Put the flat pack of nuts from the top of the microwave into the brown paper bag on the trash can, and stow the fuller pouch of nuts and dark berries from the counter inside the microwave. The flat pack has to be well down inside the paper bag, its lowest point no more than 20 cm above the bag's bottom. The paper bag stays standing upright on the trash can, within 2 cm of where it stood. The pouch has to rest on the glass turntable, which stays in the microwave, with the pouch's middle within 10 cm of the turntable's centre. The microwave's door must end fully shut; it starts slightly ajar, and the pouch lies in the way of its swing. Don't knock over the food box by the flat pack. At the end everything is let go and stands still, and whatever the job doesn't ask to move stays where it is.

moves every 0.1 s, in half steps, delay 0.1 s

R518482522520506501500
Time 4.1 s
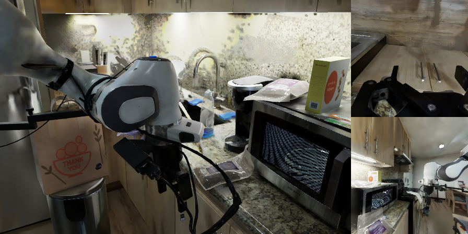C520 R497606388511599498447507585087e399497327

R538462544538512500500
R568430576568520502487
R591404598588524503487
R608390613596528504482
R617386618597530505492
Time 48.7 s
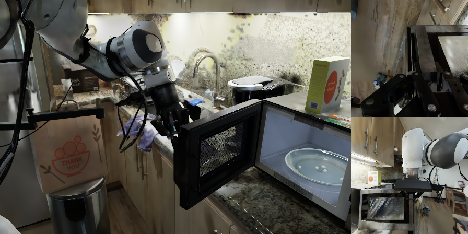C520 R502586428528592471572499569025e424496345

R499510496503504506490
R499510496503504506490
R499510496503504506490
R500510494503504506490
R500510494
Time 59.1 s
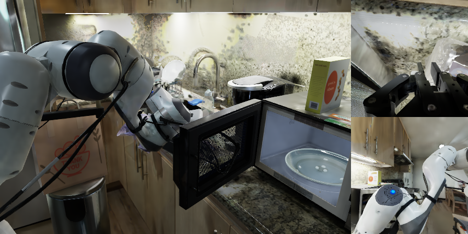C520 R532627484560578517454516587017e448521382

R461386487
R455346501500496503484
R448318518503492506486
R447294522507484507489
R448282518511478509492
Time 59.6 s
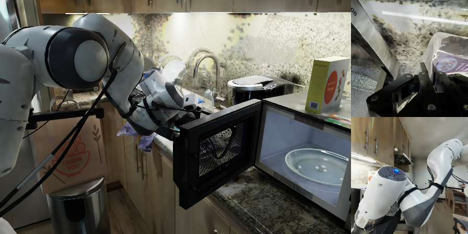C520 R526608485559579517452517586007e443513375

R453270503518476511493
R464254485525476509493
R475252455531480507494
R483256434534484507494
R499274411539492507494
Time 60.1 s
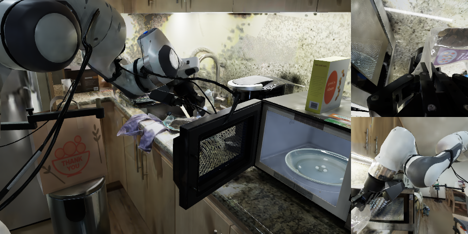C520 R523575480550581530443505582006e435503360

R514290394545498507494
R536318380549506512494
R554340368552512515494
R573370358553516516494
R585390356555520518494
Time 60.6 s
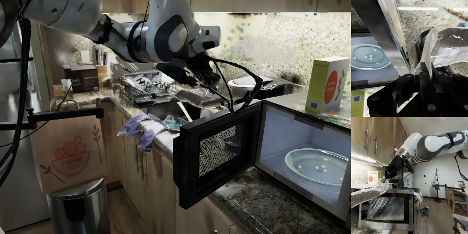C520 R532552455542579545450479584006e426496342

R590416356555522518494
R591434360553522516494
R590460365552520512494
R588476369551518510494
R585500377545516504494
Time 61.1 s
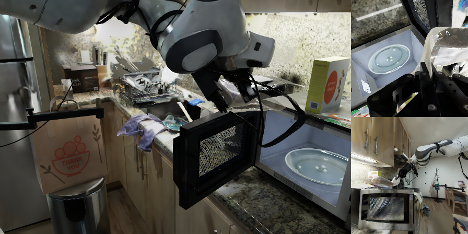C520 R551554424537572558470450581006e425495334

R582514386540514499494
R577540407529510490494
R576560424521508481494
R574584453501504472494
R575602474486502464494
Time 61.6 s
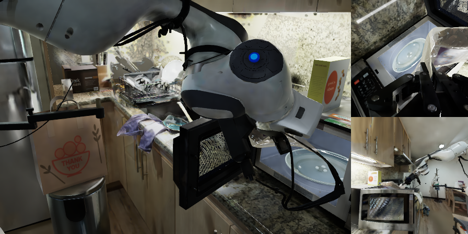C520 R563574400541565564477439576006e431497335

R573594506473502462494
R571580527466500461494
R565542541470500465494
R563506548477500469494
R559468543491500476494
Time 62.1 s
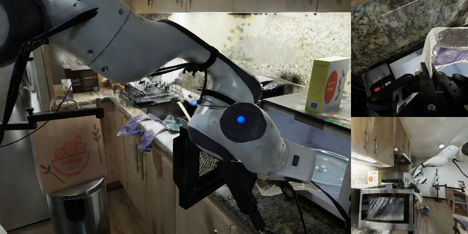C520 R568601398549572550469462587006e440500346

R552442536499502479494
R547430527505502482494
R542424524509502483494
R537426525510502485494
R534428525510502485494
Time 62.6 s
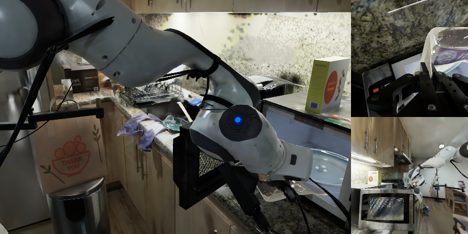C520 R571602400551572547467466588006e443502351

R529438522508502488494
R516456515506502492494
R505476506
R497492500
R494502497
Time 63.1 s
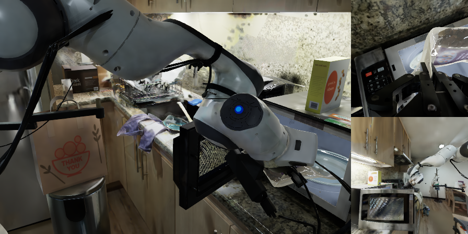C520 R575593403556566549466465587006e443502351

R494504497
R493506498
R493506498
R493506498
R493504498
R494502500
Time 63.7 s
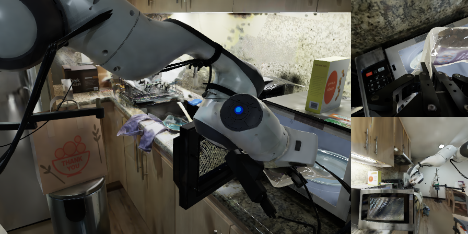C520 R575594403556567549466465587006e443502350

hold
hold
hold
hold
hold
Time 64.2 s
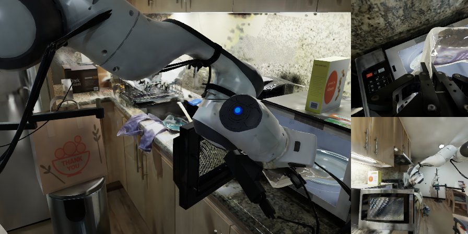C520 R574594403556567549466464587006e443502350

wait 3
R510516523500500494494
R518530546503502489494
R539550581505504482494
R563566606506506478494
R598566617505506476494
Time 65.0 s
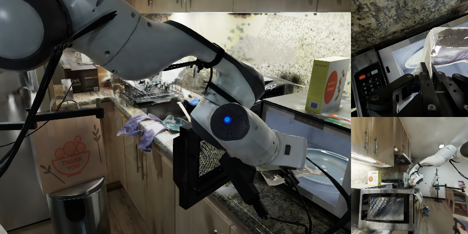C520 R574597411560560552464462585006e445505355

R626562618505506476494
R646548607504506477494
R656536601505506479494
R658528588505506482494
R657522578503506486494
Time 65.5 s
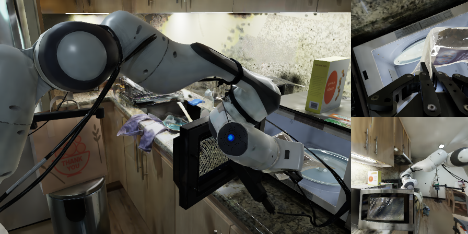C520 R591604430568551553462463585006e457519370

R653522571503508489494
R650524565503510492494
R632534557503510494494
R613544554503508494494
R582554538503506497494
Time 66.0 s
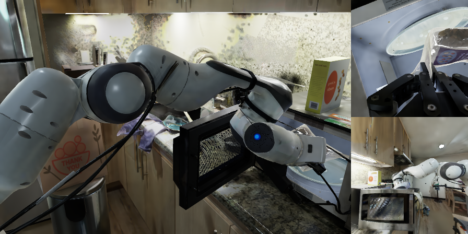C520 R612604440572546551462464585006e468536378

R556558525
R538552514
R525542509
R521530508
R517522506
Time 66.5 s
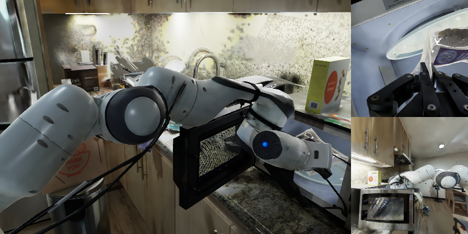C520 R617610442573545551463465586006e473546381

R514520506
R514522506
R513524505
R511524503
R508518503
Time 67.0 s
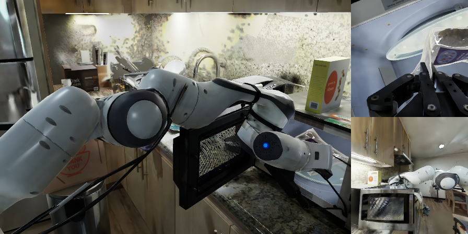C520 R618611442574545551464463586006e474548381

R506508503
hold
hold
hold
hold
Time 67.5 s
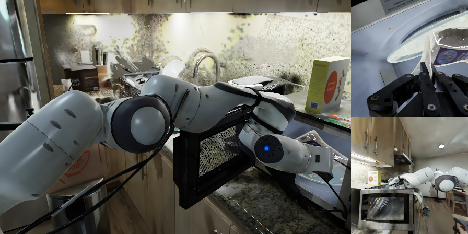C520 R619612443574545550464463586006e475550381

hold
hold
hold
hold
hold
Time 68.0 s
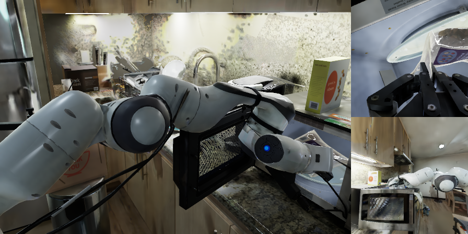C520 R619612443574545550464463586006e475550381

R497502497
R497502497500500500520
R497502497500500500520
R497502497500500500519
R497504497499500501510
R497506497
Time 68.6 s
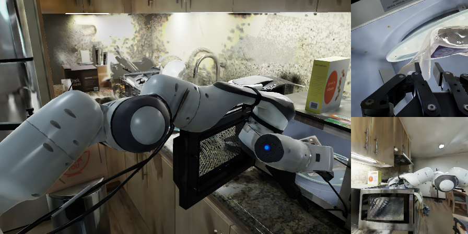C520 R619611443574544550464463586027e475550381

R496506498
R496506498
R496506498
R496506498
R496504498
R497502500
hold
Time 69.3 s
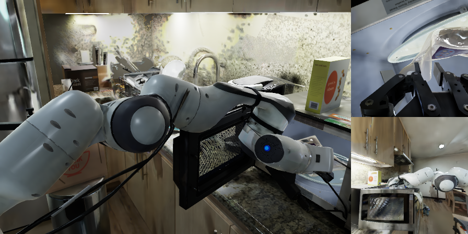C520 R619612443574545550464464586027e474549381

R483490491
R470482482
R439468461500500503500
R413454444498498504500
R381446422494494511500
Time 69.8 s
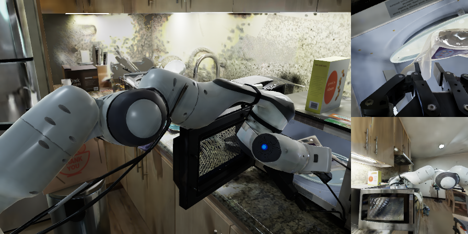C520 R613610438573547549466464587027e469539378

R356440407491490517500
R337442398489486521500
R324446396488482525500
R332454405491484525500
R346460417495486524500
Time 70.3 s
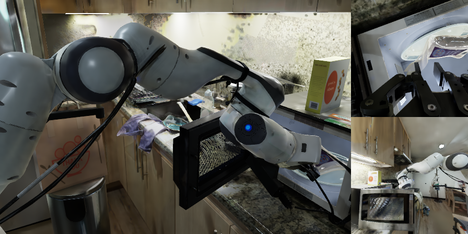C520 R592601422566559547465469588027e458518368

R379470438498490518500
R408478454501492516500
R444486472502494511500
R472492485504498507500
R492494491
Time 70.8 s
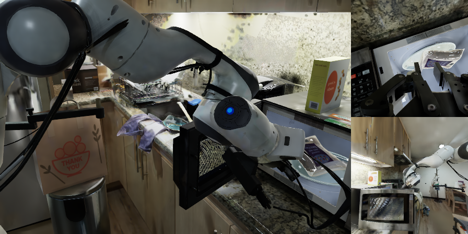C520 R575597414558566548464468588027e446505357

R504494496
R510492496
R513490499
R514488498
R513490496
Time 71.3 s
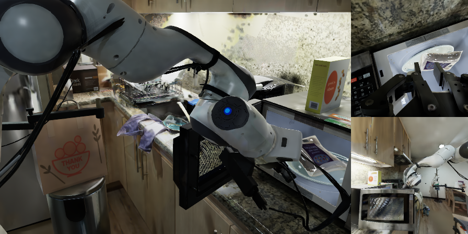C520 R574597414557566549464467587027e445504356

R513492496
R511494498
R508496500
R506500503
R503502503
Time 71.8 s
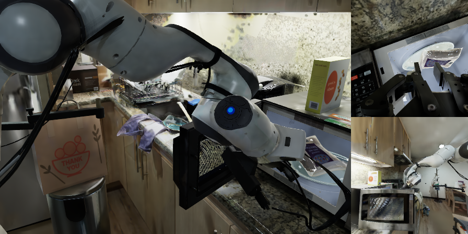C520 R575596413558565549464466587027e445504355

R503504503
R503504503
R503504503
R501504501
R501506501
R501504501
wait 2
